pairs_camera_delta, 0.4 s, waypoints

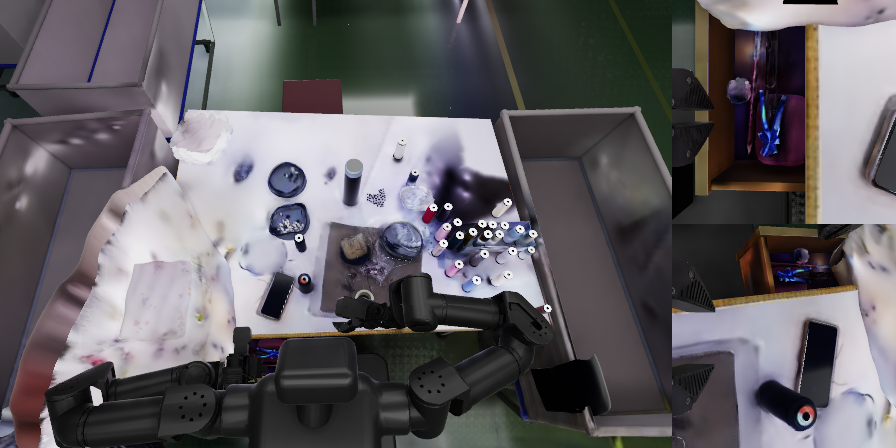R 9 286 1110, -53 24 82, 17 -91 38, 49. L -253 472 1138, -1 41 91, 100 -3 2, 10. Camera 1487, 1 -39 -92

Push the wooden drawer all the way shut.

R: position x=+0 y=+2 z=-1 rotation rx=-0.3 ry=-0.2 rz=-0.1 grip=+1 | L: position x=+3 y=+64 z=+6 rotation rx=-4.8 ry=+0.4 rz=-0.2 grip=-1
